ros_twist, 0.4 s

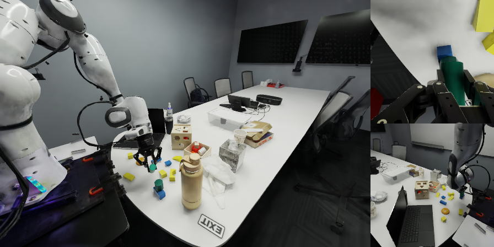R 359 -107 118, -8 -41 -91, 99 -16 -1, 30. Camera 189 -573 584, 57 69 -44, 77 -64 -1

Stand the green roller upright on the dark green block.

twist: {linear: {x: -0.014, y: -0.074, z: -0.016}, angular: {x: -0.94, y: 0.21, z: -0.10}}
gripper: {position: 0.000}
